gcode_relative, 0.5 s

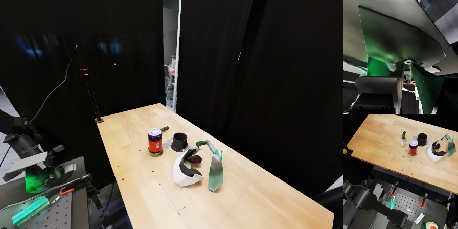R 71 255 1, 31 -49 -82, 76 64 -9, 14. Camera 332 -320 501, 48 74 -47, 85 -53 3

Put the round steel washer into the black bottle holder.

G91 G1 X0.7 Y1.5 Z0.1 A6.3 B-3.0 C5.4 S20.2
